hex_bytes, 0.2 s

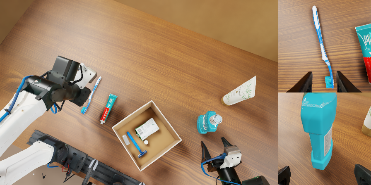R 279 703 16, -15 36 92, 99 -1 17, 77. L -213 675 205, 12 95 27, 84 5 -53, 30. Camera 778, 0 96 29, 100 0 0

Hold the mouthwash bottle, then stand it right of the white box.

7FB7D287E85F8737F831C800800800800800800AFA
